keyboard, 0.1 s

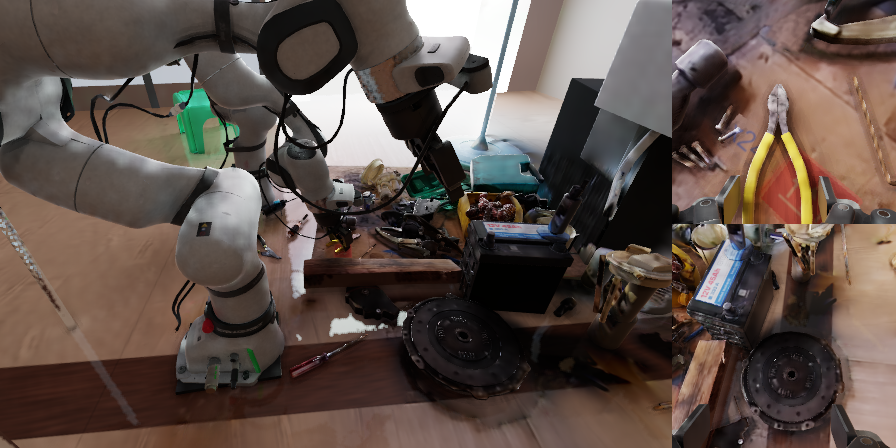R 170 252 479, 50 86 8, 18 -2 -98, 89. L 12 627 822, 27 94 22, 62 1 -78, 61. Camera 642, 0 56 83, 100 0 0

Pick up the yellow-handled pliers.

L> d1 f1 x4
